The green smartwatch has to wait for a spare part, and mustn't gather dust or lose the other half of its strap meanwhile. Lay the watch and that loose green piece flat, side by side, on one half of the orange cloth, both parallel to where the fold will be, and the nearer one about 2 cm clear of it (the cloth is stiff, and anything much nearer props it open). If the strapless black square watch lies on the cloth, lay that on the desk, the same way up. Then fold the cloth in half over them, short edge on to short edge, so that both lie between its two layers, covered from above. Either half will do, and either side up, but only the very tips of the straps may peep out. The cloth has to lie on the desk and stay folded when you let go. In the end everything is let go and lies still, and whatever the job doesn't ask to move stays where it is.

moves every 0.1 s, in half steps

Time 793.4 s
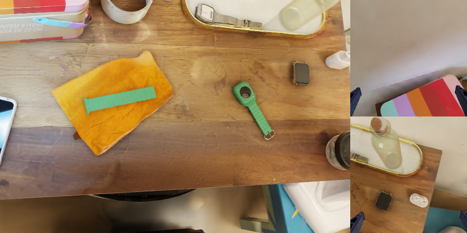C572 R629624307482582555594498534104e672584219 L471595323518557580597500478103e448598224

R486504497500494498500
R472510494498488498500
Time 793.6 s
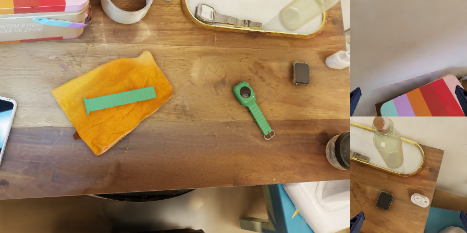C572 R627624307481582554593498536104e671584220 L471595323518557580597500478103e448598224

R441520489496474496491
R417528485496464494492
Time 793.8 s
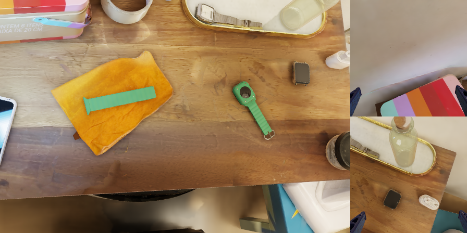C572 R620627305477583551589497545099e671585223 L471595323518557580597500478103e448598224

R397534480497456492487
R391536479495454492491
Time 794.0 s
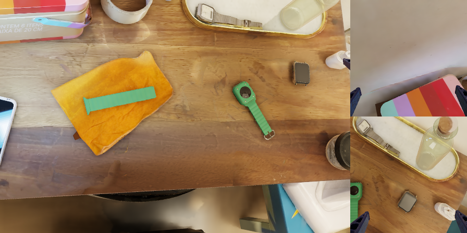C572 R610630303472585545581495559091e670586229 L471595323518557580597500478103e448598224

R389536477495452492488
R389536479495452492492
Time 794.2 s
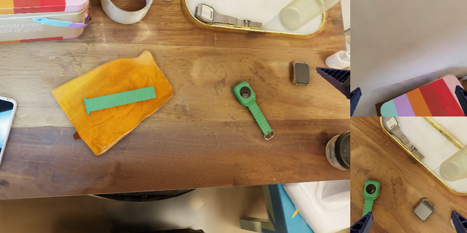C572 R599634301468586539569494572084e666588237 L471595323518557580597500478103e448598224

R389538477495454490488
R391538479495454490491
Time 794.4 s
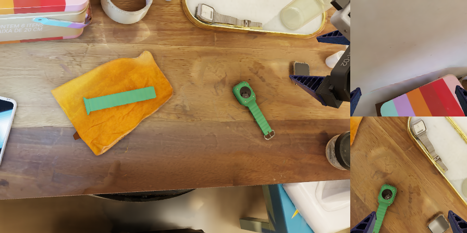C572 R587638299465588531556493583076e661591245 L471595323518557580597500478103e448598224

R389538477493452491487
R391538479495454492491
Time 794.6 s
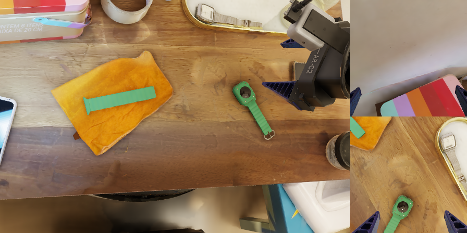C572 R576642297463590523541493591068e653594252 L471595323518557580597500478103e448598224

R391538479495454492488
R393538478495454490492e416502572
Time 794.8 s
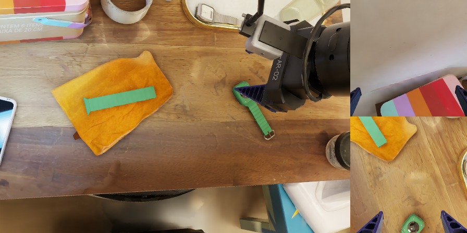C572 R565646294462591515525494597061e645596259 L471595323518557580597500478103e448598224

R395538480495454490488e410494569
R393540480495454490491
